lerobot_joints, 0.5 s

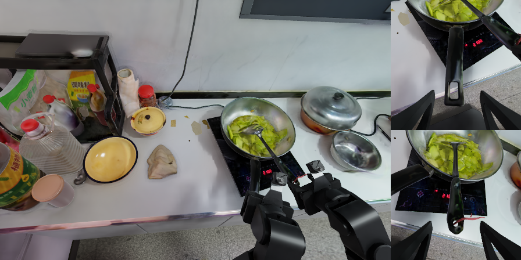R joints -16 28 6 -112 -20 6 78, 464 -280 223, 70 -1 -71, 26 -93 27, 63. L joints 33 12 -57 93 -2 40 -89, 423 -141 219, 59 -23 -77, -34 -94 1, 59. Camera 312 88 736, 56 -11 -82, -8 -99 8
{"right_j1.pos": -15.6, "right_j2.pos": 28.4, "right_j3.pos": 6.5, "right_j4.pos": -111.6, "right_j5.pos": -19.8, "right_j6.pos": 5.8, "right_j7.pos": 78.2, "right_grip.pos": 63, "left_j1.pos": 32.6, "left_j2.pos": 12.1, "left_j3.pos": -57.3, "left_j4.pos": 92.6, "left_j5.pos": -2.3, "left_j6.pos": 40.2, "left_j7.pos": -88.6, "left_grip.pos": 59}

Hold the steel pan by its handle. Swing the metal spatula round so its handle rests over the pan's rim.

{"right_j1.pos": -15.7, "right_j2.pos": 28.4, "right_j3.pos": 6.5, "right_j4.pos": -111.6, "right_j5.pos": -19.8, "right_j6.pos": 5.8, "right_j7.pos": 78.2, "right_grip.pos": 64, "left_j1.pos": 33.0, "left_j2.pos": 12.3, "left_j3.pos": -57.6, "left_j4.pos": 92.1, "left_j5.pos": -2.9, "left_j6.pos": 40.5, "left_j7.pos": -88.5, "left_grip.pos": 60}
